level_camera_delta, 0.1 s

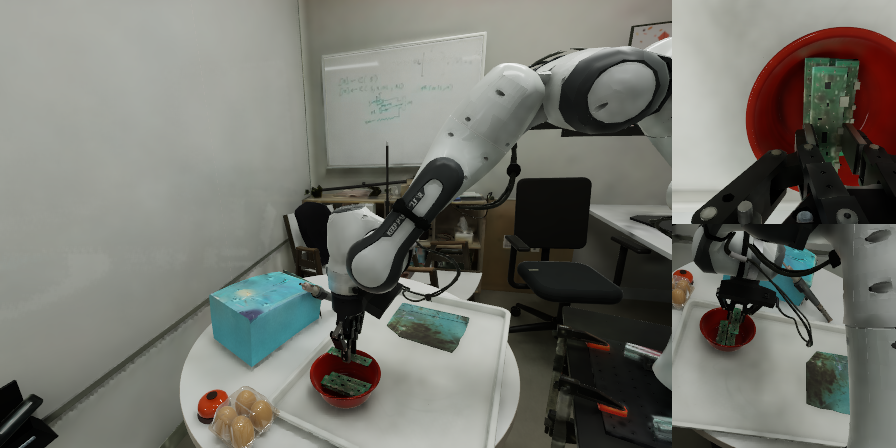R 7 491 641, -3 100 -2, -48 -3 -88, 25. Camera 590, -1 27 96, 100 5 0

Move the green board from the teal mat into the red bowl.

R492519499502502496475
